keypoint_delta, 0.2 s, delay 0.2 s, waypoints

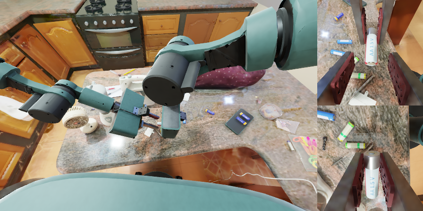R 36 380 166, 0 100 0, -8 0 -100, 13. L -11 373 169, 82 57 -8, -8 -1 -100, 33. Base. Head 5 57. Camera 523, 0 84 55, 100 -1 0

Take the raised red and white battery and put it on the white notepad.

R500500500499500487500500514 L512509498500501505500500496 B500500500 E499499
